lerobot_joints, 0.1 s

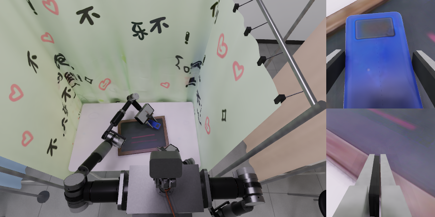R joints 83 -95 -116 -101 14 45 -26, 352 25 31, 60 55 -58, 68 -74 0, 0. L joints -139 -101 119 -34 -60 91 101, 557 62 50, -40 -59 -70, -83 56 0, 53. Camera -104 23 1408, 51 -3 -86, -3 -100 2
{"right_j1.pos": 82.8, "right_j2.pos": -94.6, "right_j3.pos": -115.8, "right_j4.pos": -101.0, "right_j5.pos": 13.7, "right_j6.pos": 45.4, "right_j7.pos": -25.9, "right_grip.pos": 0, "left_j1.pos": -139.3, "left_j2.pos": -101.2, "left_j3.pos": 118.8, "left_j4.pos": -33.6, "left_j5.pos": -59.7, "left_j6.pos": 90.6, "left_j7.pos": 101.4, "left_grip.pos": 64}

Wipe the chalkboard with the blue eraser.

{"right_j1.pos": 82.8, "right_j2.pos": -94.6, "right_j3.pos": -115.8, "right_j4.pos": -101.0, "right_j5.pos": 13.7, "right_j6.pos": 45.4, "right_j7.pos": -25.9, "right_grip.pos": 0, "left_j1.pos": -140.1, "left_j2.pos": -102.3, "left_j3.pos": 119.6, "left_j4.pos": -31.9, "left_j5.pos": -59.8, "left_j6.pos": 89.4, "left_j7.pos": 101.1, "left_grip.pos": 42}
